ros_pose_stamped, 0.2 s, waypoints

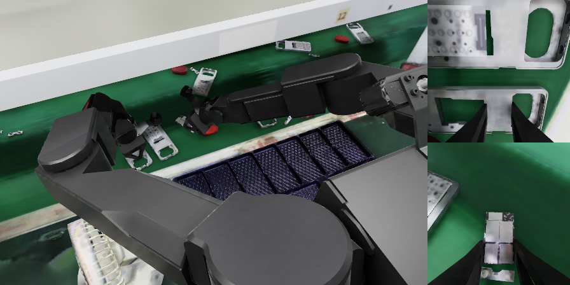R 607 89 19, 57 41 -71, 60 -80 2, 37. L 549 276 19, 5 -12 -99, -98 -20 -2, 26. Camera -59 288 747, 59 -25 -77, -39 -92 0
right_pose: {position: {x: 0.6069, y: 0.0892, z: 0.0188}, orientation: {x: -0.876, y: -0.296, z: -0.364, w: 0.109}}
right_gripper: {position: 0.0373}
left_pose: {position: {x: 0.5494, y: 0.2761, z: 0.0190}, orientation: {x: 0.773, y: -0.632, z: 0.056, w: 0.030}}
left_gripper: {position: 0.0265}

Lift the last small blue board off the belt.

right_pose: {position: {x: 0.6129, y: 0.0904, z: 0.0345}, orientation: {x: -0.877, y: -0.293, z: -0.365, w: 0.109}}
right_gripper: {position: 0.0331}
left_pose: {position: {x: 0.5497, y: 0.2767, z: 0.0195}, orientation: {x: 0.775, y: -0.629, z: 0.056, w: 0.030}}
left_gripper: {position: 0.0513}
